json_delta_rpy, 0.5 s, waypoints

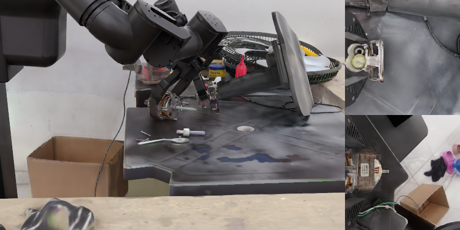R 304 91 50, -46 40 -79, 66 76 0, 91. L 440 171 40, 36 -4 -93, -11 -99 0, 67. Camera 232 -1278 428, 7 95 -30, 100 -7 0

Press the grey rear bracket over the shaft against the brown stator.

{"right": {"position": {"x": -5.2, "y": 1.1, "z": -14.8}, "rotation": {"roll": -0.3, "pitch": 0.4, "yaw": 0.1}, "grip": 0.81}, "left": {"position": {"x": 1.6, "y": 3.1, "z": -16.0}, "rotation": {"roll": 0.3, "pitch": 0.0, "yaw": 0.5}, "grip": 0.58}}
